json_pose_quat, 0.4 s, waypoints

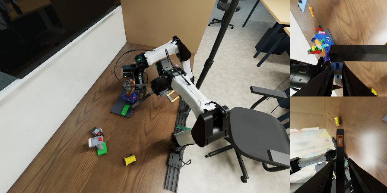R 270 94 185, -37 75 -55, 25 -49 -83, 34. L 211 21 211, 39 -29 -88, -76 44 -48, 17. Camera 117 508 782, 19 -59 -79, -95 -31 0
{"right": {"position": [0.270, 0.094, 0.185], "rotation": [0.461, -0.857, -0.203, 0.108], "gripper": 0.034}, "left": {"position": [0.211, 0.021, 0.211], "rotation": [0.100, -0.475, 0.844, -0.229], "gripper": 0.017}}

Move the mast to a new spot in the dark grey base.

{"right": {"position": [0.265, 0.094, 0.183], "rotation": [0.457, -0.861, -0.194, 0.108]}, "left": {"gripper": 0.002}}
